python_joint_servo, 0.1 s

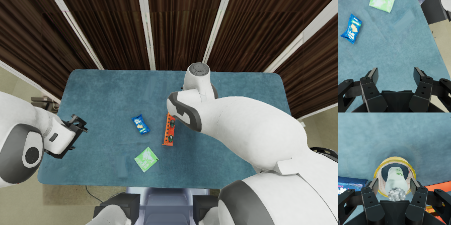R joints 16 23 -2 -121 2 144 76, 562 -112 85, 0 0 -100, -95 33 0, 57. L joints 13 -37 -1 -154 0 118 86, 339 323 292, 2 1 -100, -88 48 -1, 62. Camera 242 -18 848, 34 1 -94, 2 -100 0
right.servo_j([0.275, 0.401, -0.037, -2.113, 0.031, 2.509, 1.334])
right.gripper.move(0.057)
left.servo_j([0.231, -0.651, -0.021, -2.689, -0.006, 2.057, 1.500])
left.gripper.move(0.062)

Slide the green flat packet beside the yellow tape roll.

right.servo_j([0.274, 0.367, -0.038, -2.107, 0.032, 2.464, 1.332])
right.gripper.move(0.058)
left.servo_j([0.218, -0.597, -0.112, -2.721, -0.062, 2.141, 1.305])
